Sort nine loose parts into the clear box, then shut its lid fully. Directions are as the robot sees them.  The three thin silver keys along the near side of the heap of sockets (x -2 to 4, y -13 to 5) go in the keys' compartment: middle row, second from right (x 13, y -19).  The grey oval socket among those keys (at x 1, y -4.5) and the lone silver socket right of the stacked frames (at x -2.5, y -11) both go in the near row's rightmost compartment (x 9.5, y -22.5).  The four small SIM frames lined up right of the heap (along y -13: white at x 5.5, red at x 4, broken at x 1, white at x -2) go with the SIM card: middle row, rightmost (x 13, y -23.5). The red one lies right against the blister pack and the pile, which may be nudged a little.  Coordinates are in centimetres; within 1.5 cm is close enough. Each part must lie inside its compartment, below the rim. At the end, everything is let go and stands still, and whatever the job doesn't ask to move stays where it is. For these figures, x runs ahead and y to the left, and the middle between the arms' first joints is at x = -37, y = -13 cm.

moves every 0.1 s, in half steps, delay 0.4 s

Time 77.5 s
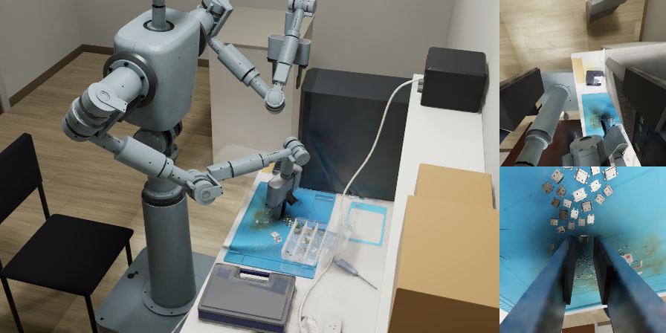C535 R524834653490599507439500421018e459760600 L533756755497600499593503463088e521743701

R500500500
R500500500
hold
hold
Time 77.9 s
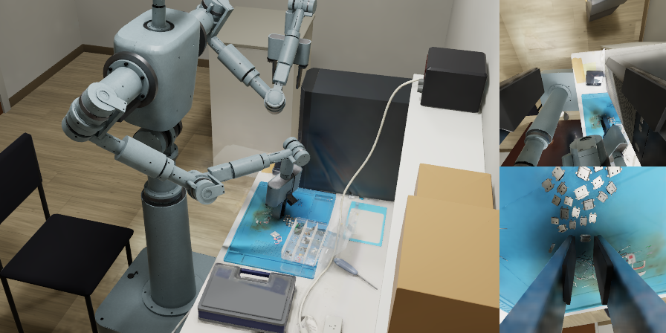C535 R525835653490599508439500421018e460759599 L533756755497600499593503463088e521743701

R500500500500500500488
R500500500500500500488
hold
hold
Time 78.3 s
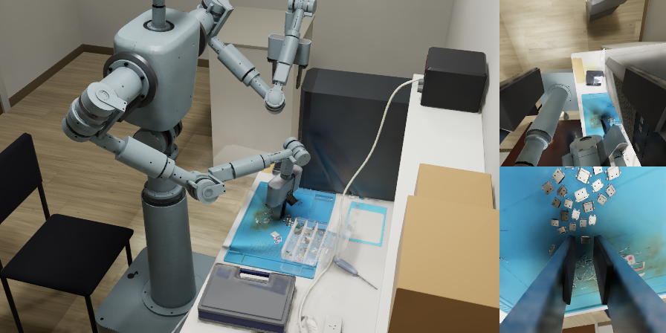C535 R525835653490599508439500421018e460759598 L533756755497600499593503463088e521743701

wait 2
R499476498
R501452497
R506432475
R508416452
R516438420498488494500
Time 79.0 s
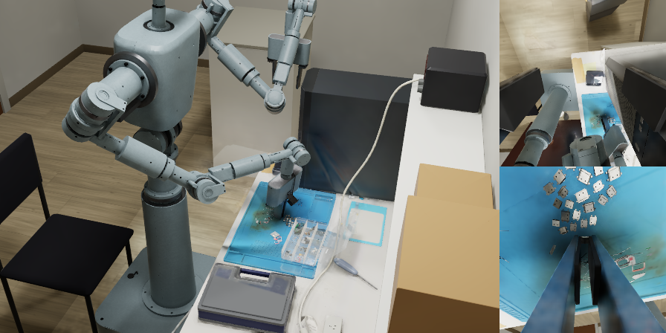C535 R524833653490599507439499421007e461759597 L533756755497600499593503463088e521743701

R519464398496474489500
R516486386497476491500
R518498383497480492500
R517504388495482493500
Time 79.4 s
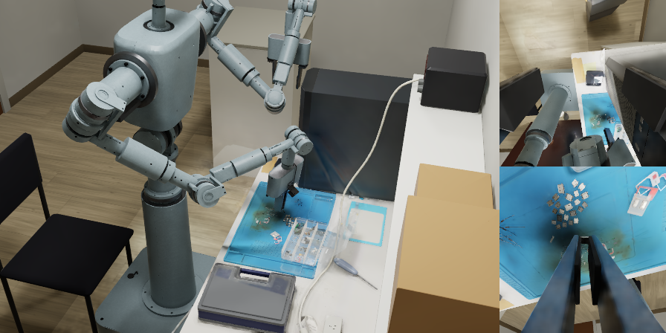C535 R526818643491599507443500418007e462760589 L533756755497600499593503463088e521743701

R514504397495480493500
R512508415495484493500
R510514428496490495500
R504518452
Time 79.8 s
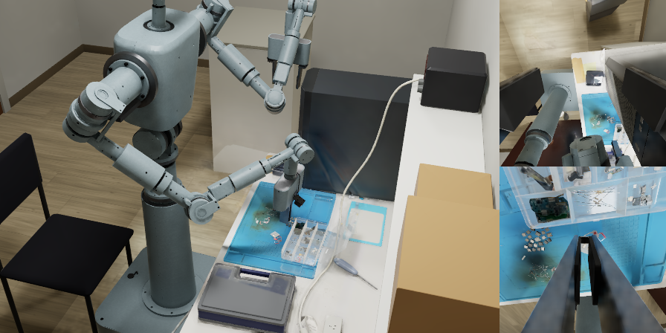C535 R529816618497600503458501409007e461762573 L533756755497600499593503463088e521743701

R503524471
R502520487e490510508
R499516496e490510514
R499508503
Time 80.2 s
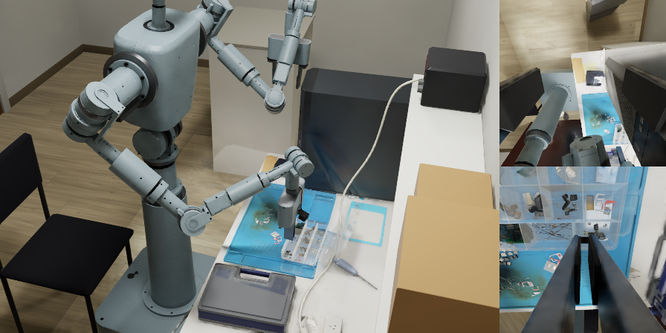C535 R532819603501600500467500406007e459764562 L533756755497600499593503463088e521743701

hold
hold
hold
R500506500
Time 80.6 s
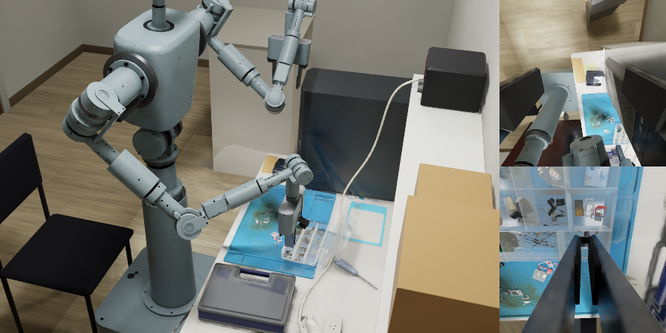C535 R531822601500600500467500406007e457765562 L533756755497600499593503463088e521743701

R498510501
R498508501
R500506500
R500508500
R500508500
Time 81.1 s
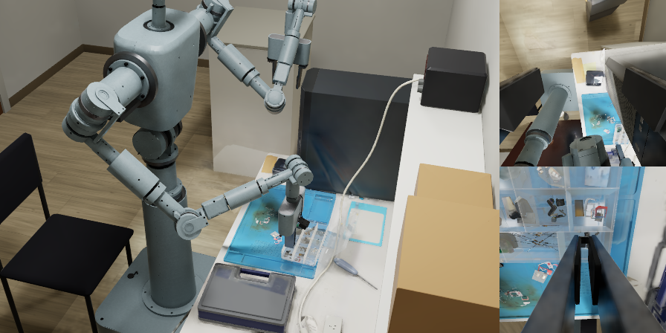C535 R531823602500600500467500406007e457765562 L533756755497600499593503463088e521743701

R500512500
R500516500
R498516501e492506513
R498516501e492508513
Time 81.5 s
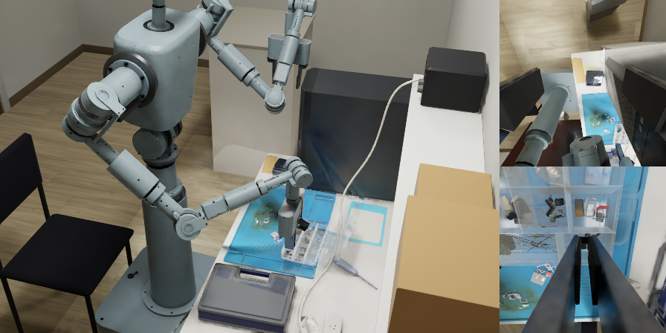C535 R532824601500600500467500406007e456766562 L533756755497600499593503463088e521743701

R499508503500500500507
R500502500500500500507
hold
hold
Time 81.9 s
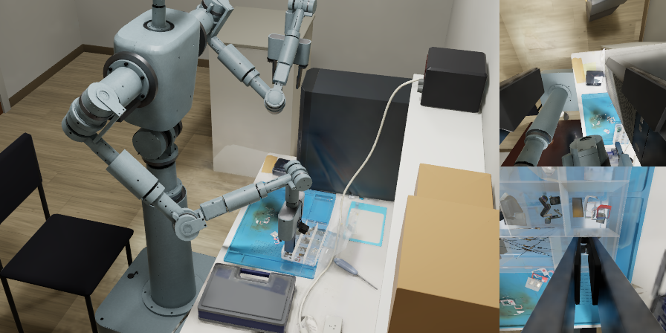C535 R531828601500600500467500406007e455767564 L533756755497600499593503463088e521743701

hold
hold
hold
hold
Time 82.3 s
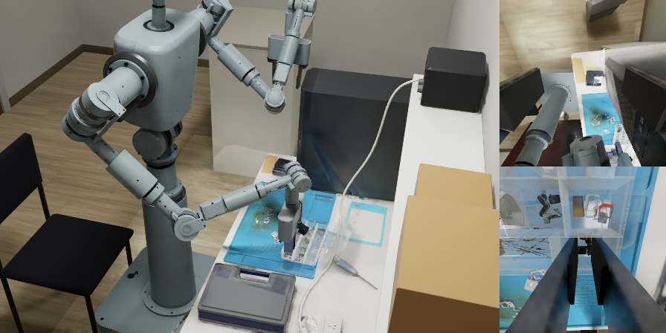C535 R531828602500600500467500406013e455767564 L533756755497600499593503463088e521743701

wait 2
R500492500
R502486499
R502484499
R501482502
R500482500
R502482499
R500466513
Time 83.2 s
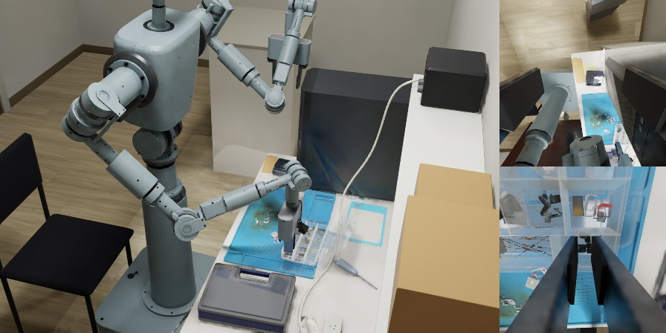C535 R531826601500600500467500406013e455766564 L533756755497600499593503463088e521743701

R501452525
R499466558500522500500
R499486585503544501500e504500582
R497496610504548501500e501498597
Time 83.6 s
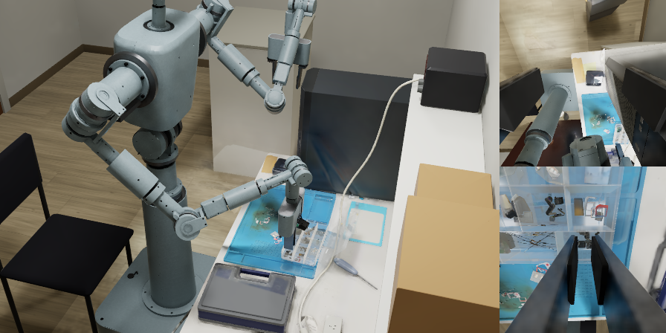C535 R531821602500600500467500406013e456765566 L533756755497600499593503463088e521743701

R493502624503548501500
R492504626503548503500
R491502624503550503500
R493510615503558503500
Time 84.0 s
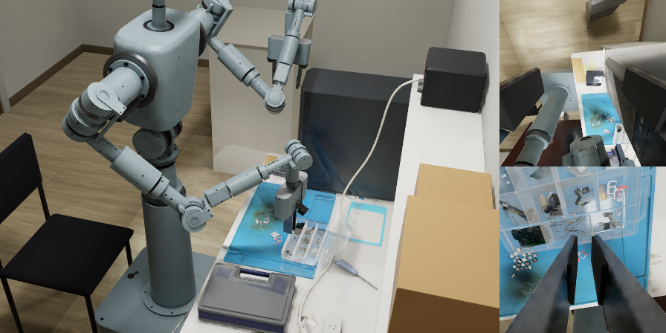C535 R531816619500600501442501418013e458764579 L533756755497600499593503463088e521743701

R494520606503564503500e504474564
R491538588501536502500e524474519
R496554567
R500552534
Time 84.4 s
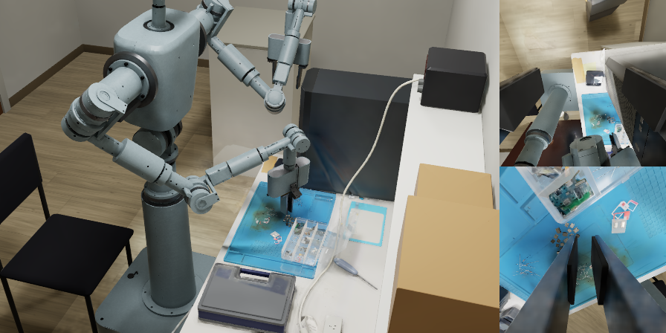C535 R530818645499600503414501450013e460760596 L533756755497600499593503463088e521743701

R503548503
R500534500
R499518498
R500508500
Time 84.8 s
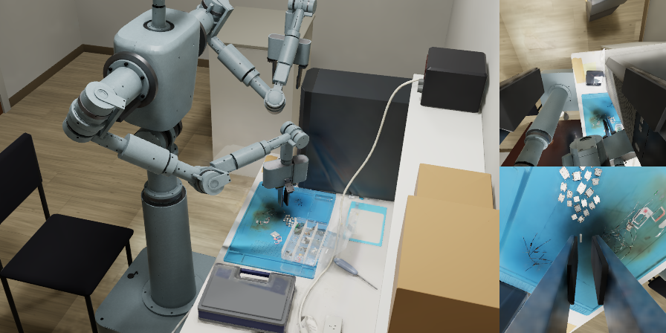C535 R529828660499600504407500464013e464755600 L533756755497600499593503463088e521743701

hold
hold
hold
R500502500
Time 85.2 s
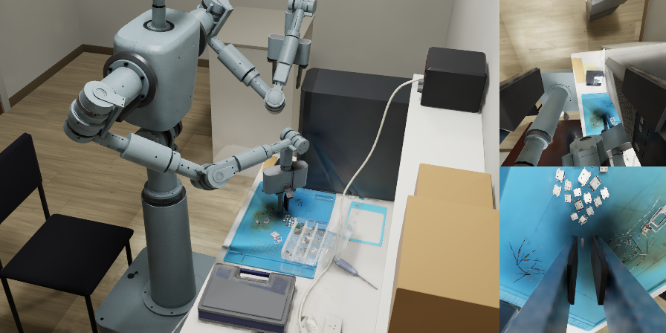C535 R529833661499600504407500464013e466754598 L533756755497600499593503463088e521743701

R502504499
R501504497
R499504498
R500504500
R500506500
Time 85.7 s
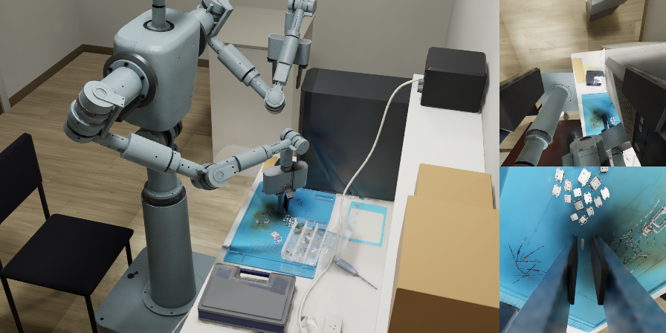C535 R529833661499600504407500464013e466754598 L533756755497600499593503463088e521743701

hold
R500502500
R500504500
hold
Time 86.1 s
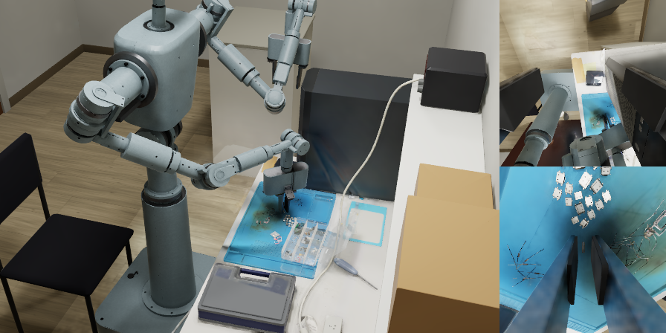C535 R530834660499600503407500464013e466754598 L533756755497600499593503463088e521743701

R500504500
R500504500
hold
hold
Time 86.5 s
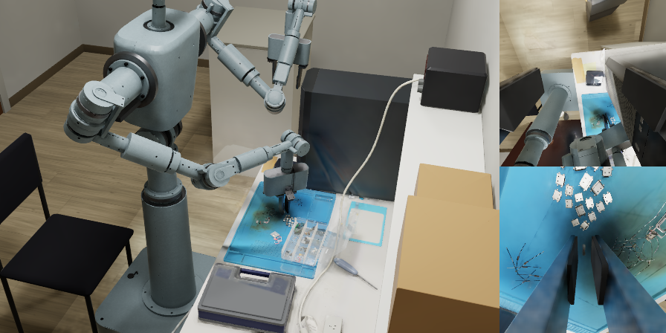C535 R530835660499600503407500464013e466754598 L533756755497600499593503463088e521743701

hold
R500498500
R499496498
hold
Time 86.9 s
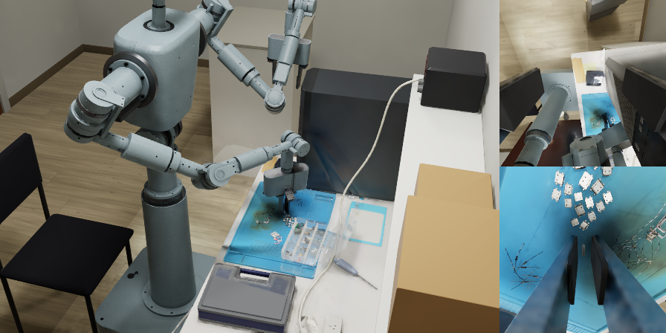C535 R530835660499600503407500464013e466754598 L533756755497600499593503463088e521743701

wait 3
R500500500500500500495
R498500501500500500495
R498500501500500500495
R500500500500500500495
hold
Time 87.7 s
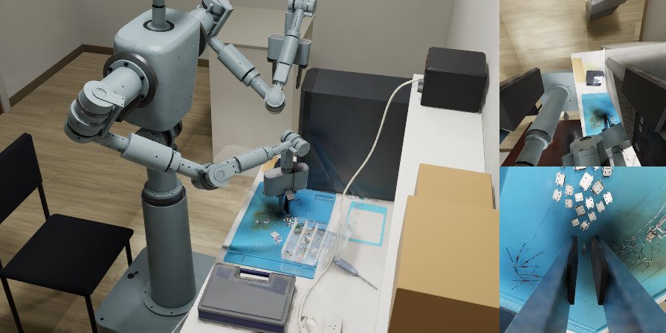C535 R530835660499600504407500464009e466754597 L533756755497600499593503463088e521743701

hold
hold
hold
R500476500
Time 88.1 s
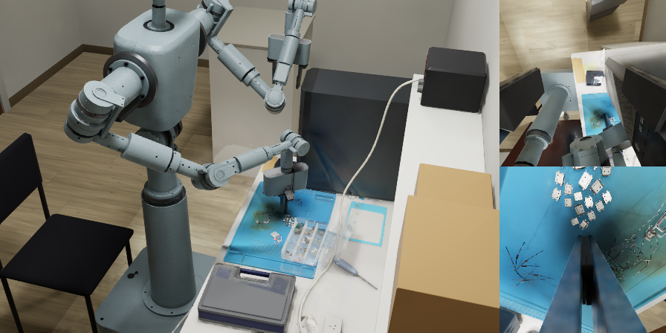C535 R529834660499600504407500464000e466754597 L533756755497600499593503463088e521743701

R501452497
R510430473
R516414450e509500467
R525438421497528499500e501508461
R529464404498556501500
R531486391498554501500
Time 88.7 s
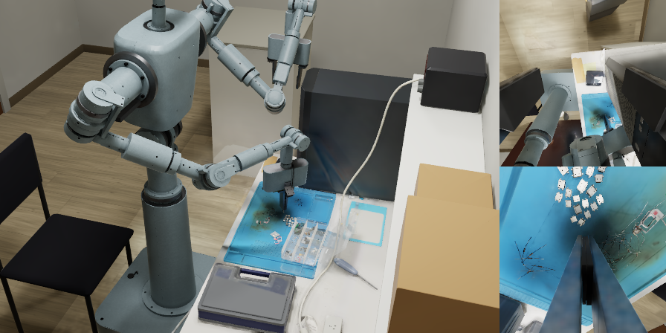C535 R529825658498600503407500464000e467754594 L533756755497600499593503463088e521743701

R532498389497546499500
R528504390497544499500
R527504392498544501500
R523508411498538501500e489512476
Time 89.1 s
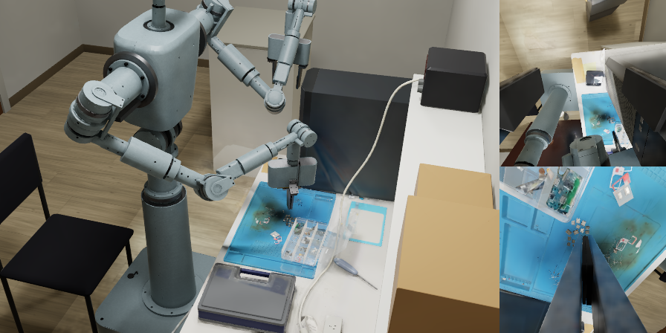C535 R535816638499600502400499494000e468755584 L533756755497600499593503463088e521743701

R519510429497532499500e487512488
R509520454500516500500
R507526468
R503522484
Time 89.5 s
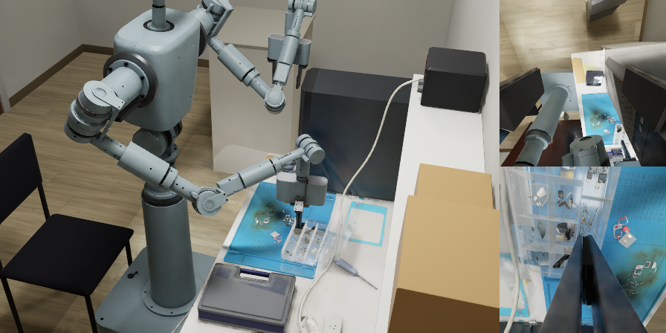C535 R542816615500600500403500526000e467757575 L533756755497600499593503463088e521743701

R501516496
R500508500
hold
hold
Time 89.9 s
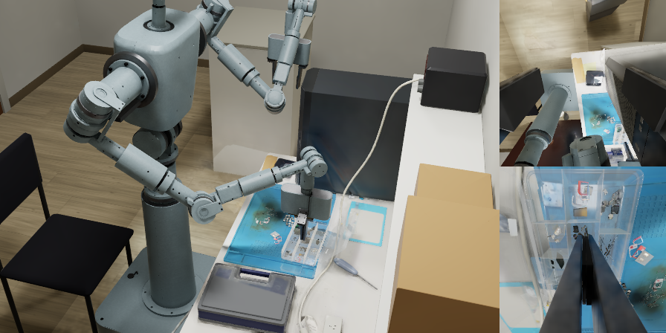C535 R543821608500600500406500533000e465758572 L533756755497600499593503463088e521743701

hold
R496480512
R493458528
R484470567502476499510
R474488601502454499510
R468498618503450501500
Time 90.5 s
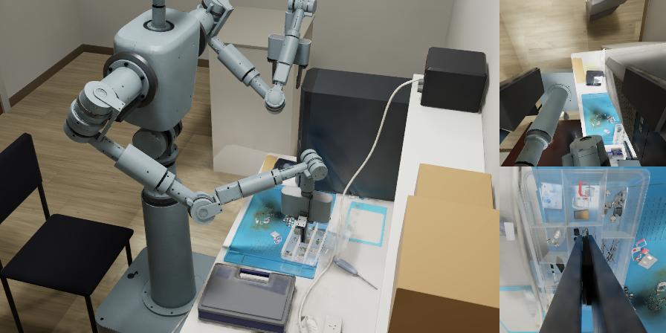C535 R543821609499600500406500533000e465758574 L533756755497600499593503463088e521743701

R468502624504452501500
R467510622504446501500e494494572
R465516621504436499500e494490572
R470534604502458499500
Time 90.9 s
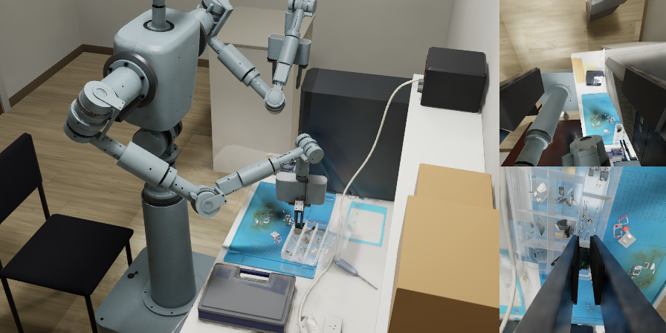C535 R538816628499600501400499506010e466757581 L533756755497600499593503463088e521743701

R477552583500480500500
R484556550501490502500
R491556522
R496540506
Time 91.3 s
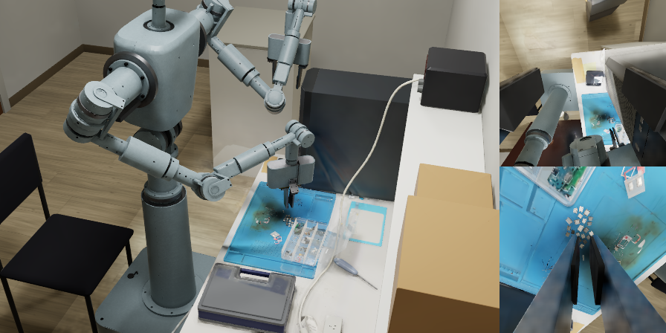C535 R531821653499600504405501468010e466755594 L533756755497600499593503463088e521743701

R501522496
R499510498
hold
hold
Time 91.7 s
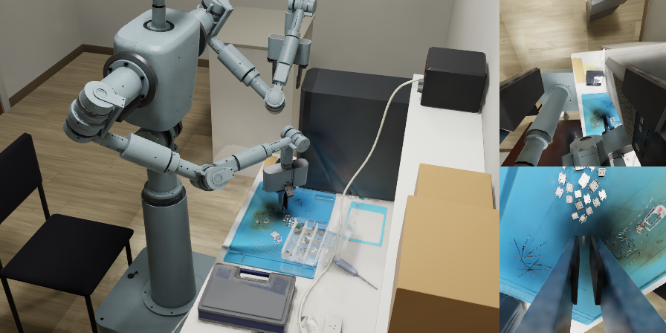C535 R529832660498600504407500463010e465754599 L533756755497600499593503463088e521743701

hold
R500502500
R500504500
R500504500
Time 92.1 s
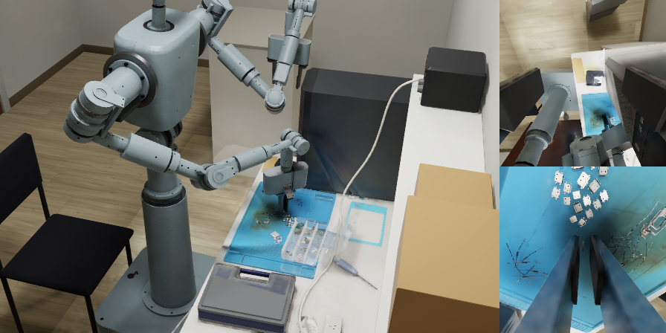C535 R529833660498600504407500463010e466754598 L533756755497600499593503463088e521743701

R500504500
R500504500
R502504499
hold
R499504498
R499506498
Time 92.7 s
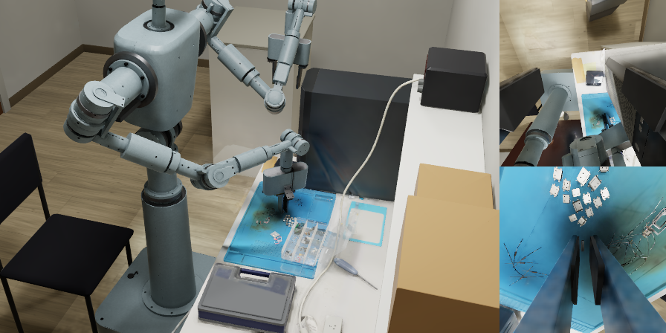C535 R529834660498600504407500463010e466754598 L533756755497600499593503463088e521743701

hold
R500502500
R500504500
hold
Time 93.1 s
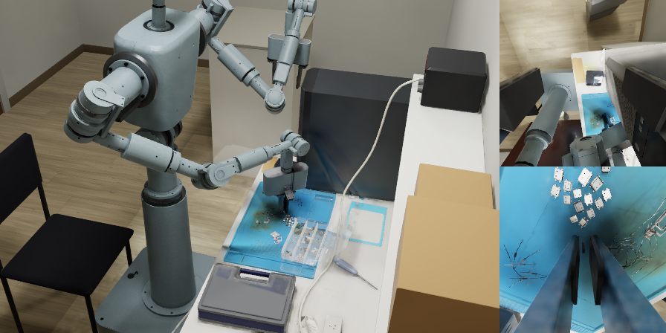C535 R529835660499600504407500463010e466754598 L533756755497600499593503463088e521743701

R500500500
hold
R500500500
R499498498
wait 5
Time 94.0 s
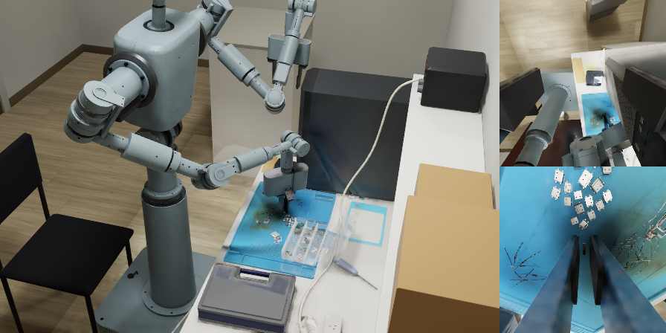C535 R529835660499600504407500463010e466754598 L533756755497600499593503463088e521743701

R500502500
R500502500500500500495
R500500500500500500495
R500500500500500500496
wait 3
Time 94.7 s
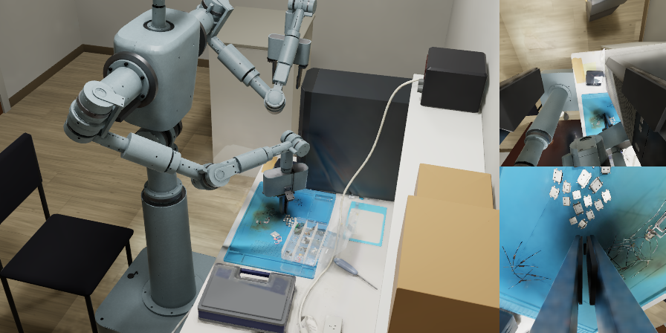C535 R529835660498600504407500463002e466754597 L533756755497600499593503463088e521743701

hold
R500474500500500500507
R501448497
R510428473e503502484
R516414450e506502470
R524438424500528500500
R530466400496556499500
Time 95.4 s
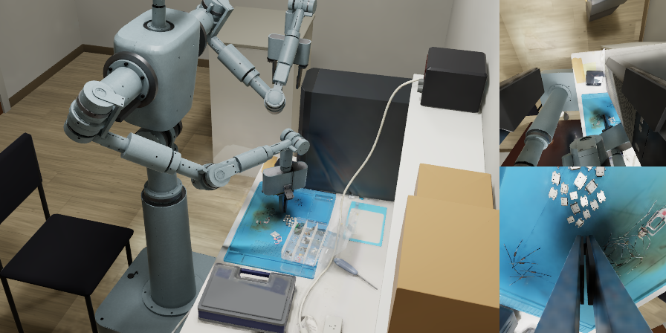C535 R529830660498600503407499463002e467754596 L533756755497600499593503463088e521743701

R533486390497554499500
R534498388497546499500
R530504389498544501500
R528504394498544501500e489512464
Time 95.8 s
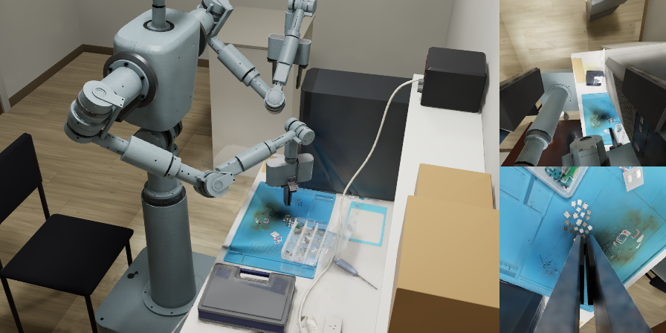C535 R533816644499600502401499484001e468754587 L533756755497600499593503463088e521743701

R523508411497540499500e487512477
R517512430499532498500
R512518451500516500500
R509526467
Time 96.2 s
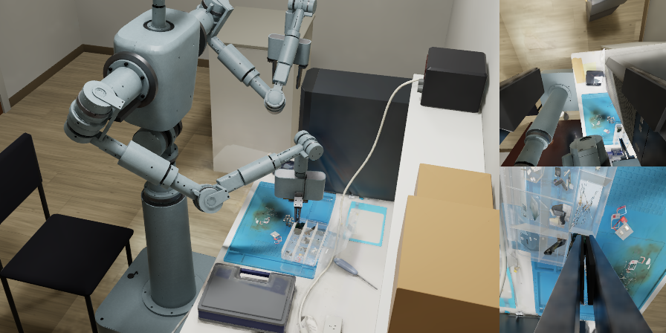C535 R540816620500600501402499519001e467757577 L533756755497600499593503463088e521743701

R503522484
R501516496
R500508500
hold
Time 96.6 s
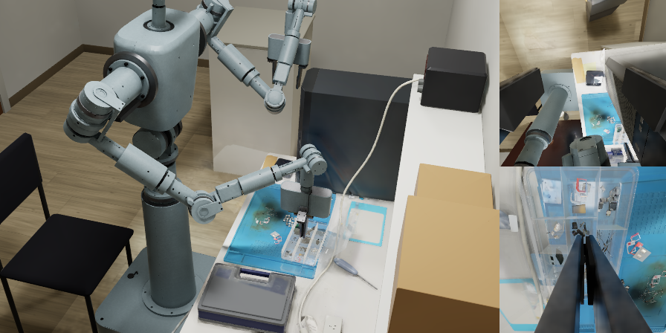C535 R544820609500600501405500533001e465758573 L533756755497600499593503463088e521743701

hold
hold
R498506501
R498512501
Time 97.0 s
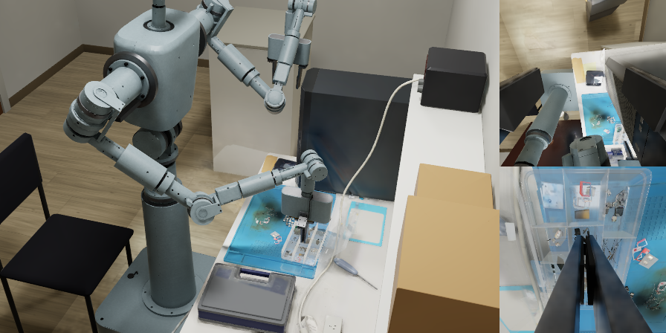C535 R544822608500600501406500533001e465759572 L533756755497600499593503463088e521743701

R498510501
R498506501
R500506500
R500508500
R500512500
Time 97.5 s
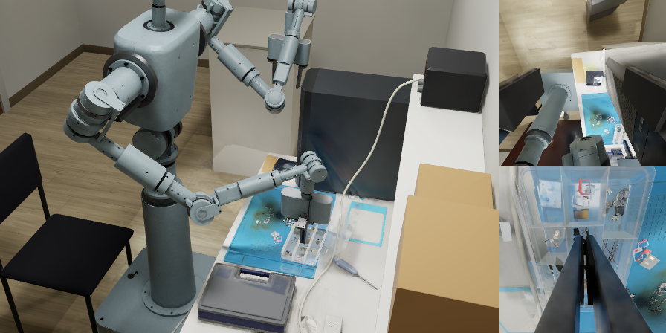C535 R543823608500600501406500533001e464759572 L533756755497600499593503463088e521743701

R500516500
R500516500
R498516501
R498508501500500500514
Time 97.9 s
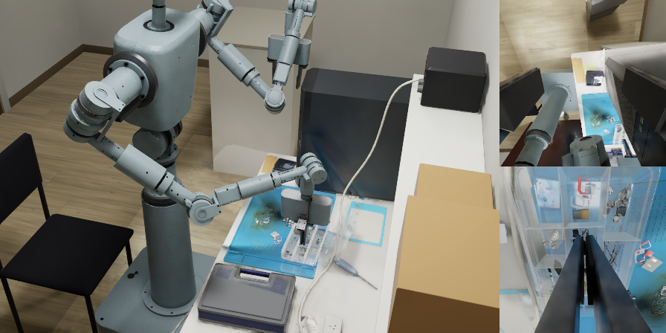C535 R543825608500600501406500533001e464760572 L533756755497600499593503463088e521743701

R500502500498500501507e498502511
Re500500511
hold
hold
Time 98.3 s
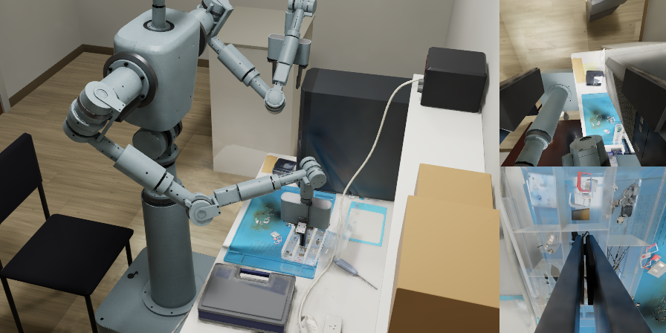C535 R543828608500600501406500533011e464760573 L533756755497600499593503463088e521743701

hold
hold
hold
hold
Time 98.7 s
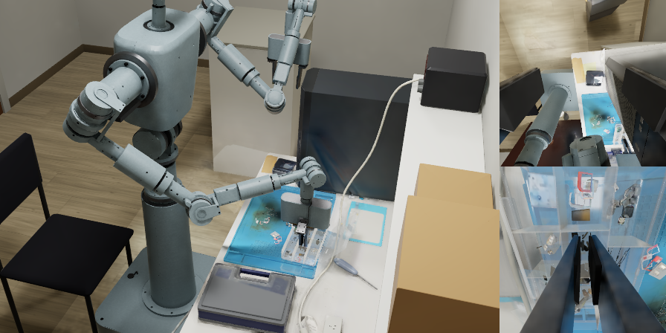C535 R543829608500600500406500533007e463760574 L533756755497600499593503463088e521743701

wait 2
R500490500
R502480499
R502474499
R501470502
R504452501
R509436497
R529426492
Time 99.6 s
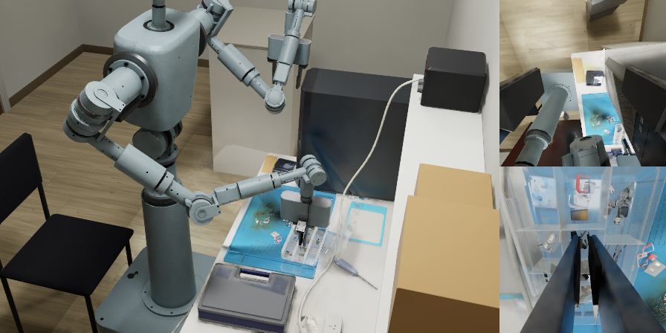C535 R543825608500600500405500533007e464759574 L533756755497600499593503463088e521743701

R542422487
R547438488497472492500e527470503
R547460488494442483500e511488496
R548468487489428481500
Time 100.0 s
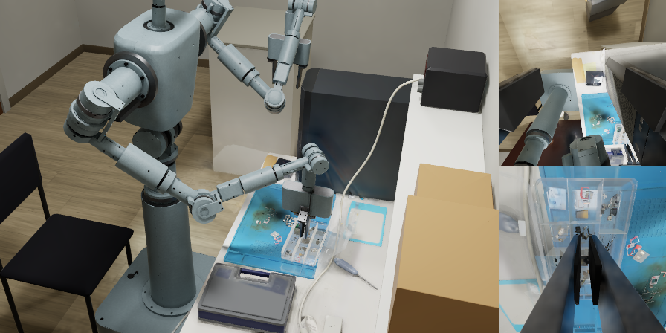C535 R546813607499600499406500533007e468756573 L533756755497600499593503463088e521743701

R553470481482420481500
R560470478479420482500
R566470476475422483500e513484489
R566472476471422485500e510488499
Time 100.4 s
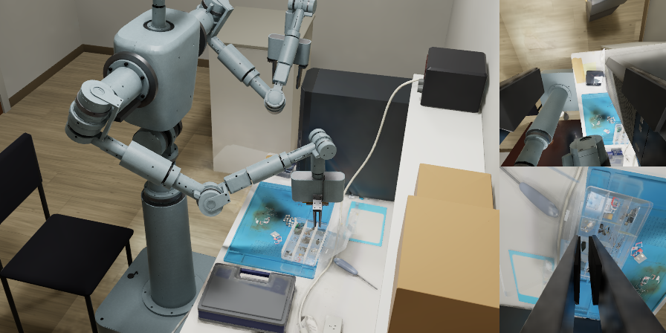C535 R556802605510599497401510495007e473750571 L533756755497600499593503463088e521743701

R562476482470422487500
R555484482466424489500
R549490482462426488500
R546510481478460493500e495508515
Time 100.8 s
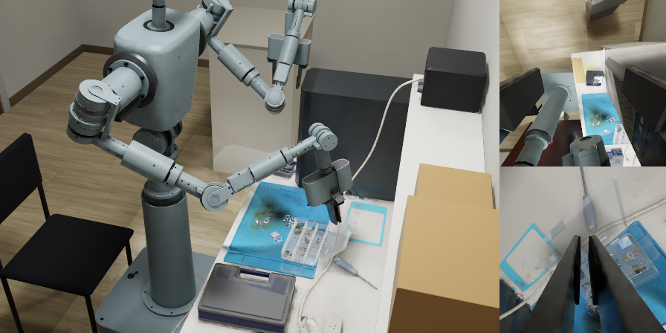C535 R570796600527596490426515435007e476746566 L533756755497600499593503463088e521743701

R546530481495492498500e498508541
R528552494
R518560496
R508552497
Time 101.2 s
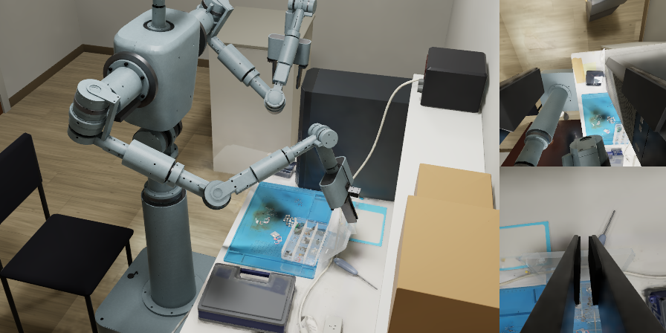C535 R582794595542590485466500406007e477745564 L533756755497600499593503463088e521743701

R498538501e487518524
R498520501e490514520
R497506503
hold
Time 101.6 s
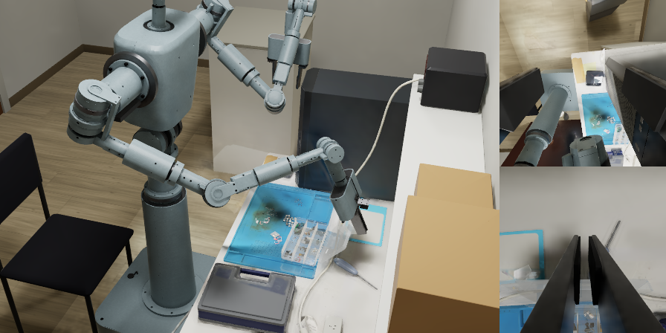C535 R587805594541590485466500406007e476746569 L533756755497600499593503463088e521743701

hold
hold
R485496505
R468490511
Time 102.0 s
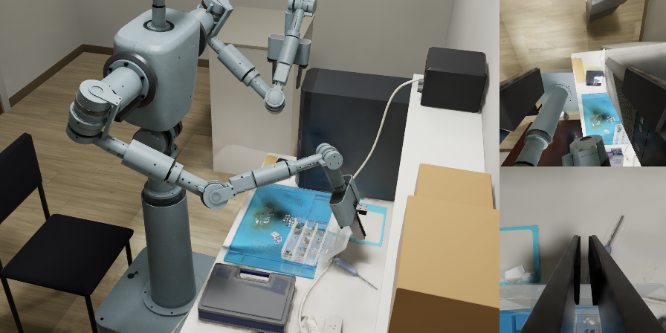C535 R586808594541590485467500406007e474749571 L533756755497600499593503463088e521743701

R457480516
R449470518
R434470524503500508500e475528513
R421476528505500515500e478524523
R416490532509500518500
R418500532509500520500
